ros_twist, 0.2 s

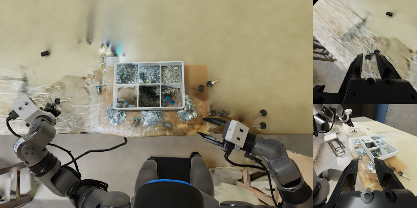R 212 -87 121, 36 88 -31, 93 -37 3, 34. L 276 413 61, 53 45 -71, 65 -76 0, 30. Camera 150 6 701, 21 6 -97, 1 -100 -6

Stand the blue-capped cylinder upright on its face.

right_twist: {linear: {x: 0.018, y: 0.110, z: -0.085}, angular: {x: -0.16, y: 0.14, z: -0.01}}
right_gripper: {position: 0.034}
left_twist: {linear: {x: -0.001, y: -0.002, z: 0.000}, angular: {x: 0.00, y: 0.00, z: 0.00}}
left_gripper: {position: 0.030}
